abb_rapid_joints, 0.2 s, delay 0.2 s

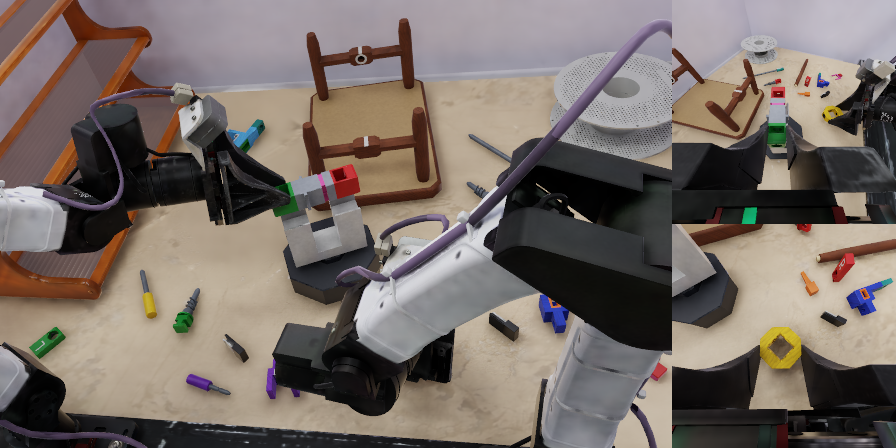R joints 80 86 35 -40 59 91, 159 -133 45, 84 -17 -52, -19 -98 1, 60. L joints -28 75 33 30 39 9, 284 39 179, 38 -91 -18, -92 -38 -2, 28. Camera -250 -196 701, 65 21 -73, 14 -98 -16
T_ROB_R: MoveAbsJ [79.9,85.6,35.0,-40.4,59.1,90.7], vmax, fine, tool0;
T_ROB_R: g_MoveTo 59.8;
T_ROB_L: MoveAbsJ [-27.8,75.5,33.2,30.3,38.6,9.4], vmax, fine, tool0;
T_ROB_L: g_MoveTo 27.9;

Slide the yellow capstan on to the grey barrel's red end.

T_ROB_R: MoveAbsJ [80.1,84.7,35.5,-41.2,60.1,91.1], vmax, fine, tool0;
T_ROB_R: g_MoveTo 46.3;
T_ROB_L: MoveAbsJ [-28.1,75.6,33.1,30.3,38.6,9.4], vmax, fine, tool0;
T_ROB_L: g_MoveTo 13.6;
